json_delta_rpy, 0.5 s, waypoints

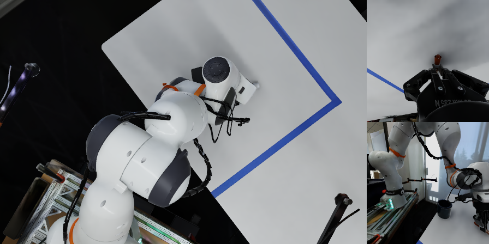R 580 -100 24, 16 -21 -96, 80 60 0, 17. Camera 264 -68 1533, 9 4 -100, 49 -87 1

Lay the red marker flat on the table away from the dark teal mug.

{"arm": {"position": {"x": 2.5, "y": -1.1, "z": -4.2}, "rotation": {"roll": 0.1, "pitch": -0.2, "yaw": -0.1}, "grip": 0.00}}
